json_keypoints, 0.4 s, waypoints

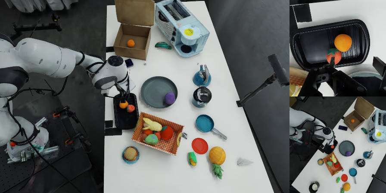R 555 -64 118, 3 -1 -100, 54 84 1, 84. Camera 364 -575 1122, 26 39 -89, 84 -54 1
{"arm": {"points": [551.6, -63.1, 237.7, 527.5, -108.1, 117.2, 583.5, -19.9, 118.4]}}

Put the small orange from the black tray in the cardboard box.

{"arm": {"points": [533.8, -73.0, 244.9, 501.8, -114.3, 124.9, 565.4, -31.3, 124.9]}}
